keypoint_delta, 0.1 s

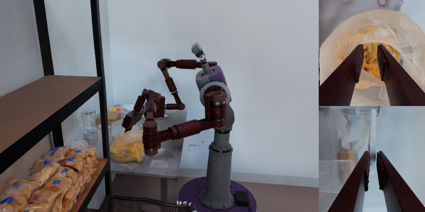R -119 734 1982, -98 -4 -17, 4 -100 1, 9. L -198 746 1572, -38 91 18, 42 0 91, 19. Base. Camera 900, 0 34 94, 100 0 0

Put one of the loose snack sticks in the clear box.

R500500500500491500500509500 L494516504500500495503500503 B500500500
